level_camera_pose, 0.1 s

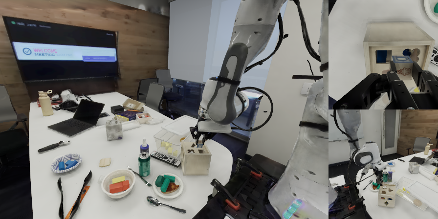R 197 405 638, -5 98 18, -100 -4 -2, 29. Camera 609, 1 34 94, 100 -3 0
R549601409495598518400496498029

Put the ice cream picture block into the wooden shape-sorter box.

R553602412494598520400495496000
